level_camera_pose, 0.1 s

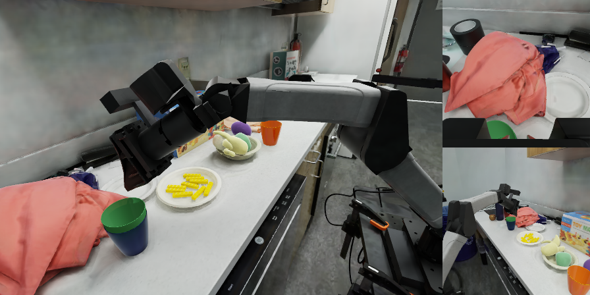R -185 249 350, -83 53 17, 26 10 96, 23. Camera 374, -2 45 89, 100 5 0
R454562337417553517526510596023

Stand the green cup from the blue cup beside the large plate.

R453567337417554513524514596023
